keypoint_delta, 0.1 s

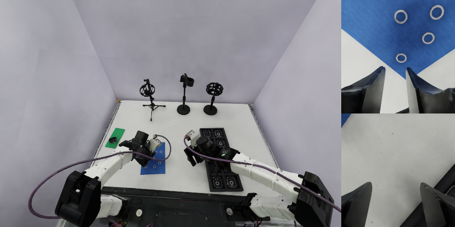R 104 713 326, -44 72 53, 77 0 64, 63. L -170 778 318, 20 95 26, 73 3 -68, 27. Camera 832, -2 75 66, 100 3 0

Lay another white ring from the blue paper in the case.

R500500500497500497503500503 L503517498497501494504504488
